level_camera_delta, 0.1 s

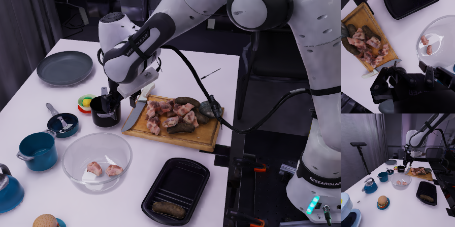R -157 810 931, 1 100 1, -70 1 -71, 77. Camera 970, 0 66 75, 100 0 0

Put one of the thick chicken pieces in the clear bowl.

R536490521499509501500
